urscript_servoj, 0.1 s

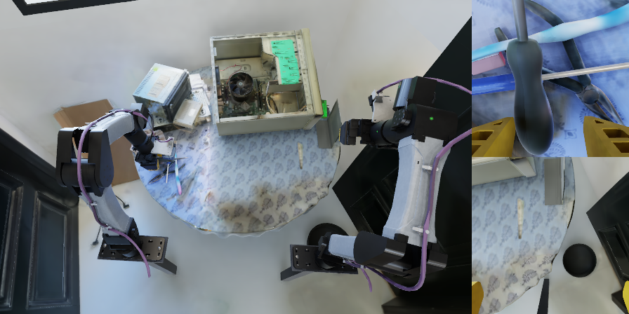R joints -13 76 97 -82 -5 -10, 275 -355 321, 49 -2 -87, -2 -100 1, 93. L joints 2 105 68 -55 14 94, 309 284 47, -5 -24 -97, -100 2 4, 46. Camera -136 -10 886, 50 0 -87, 5 -100 3
servoj([-0.2226, 1.3265, 1.6963, -1.4347, -0.0950, -0.1817]) # right
rq_move(0) # right
servoj([0.0367, 1.8389, 1.1800, -0.9669, 0.2376, 1.6374]) # left
rq_move(130) # left

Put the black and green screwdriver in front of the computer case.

servoj([0.0288, 1.8591, 1.1554, -0.8688, 0.2169, 1.6078]) # left
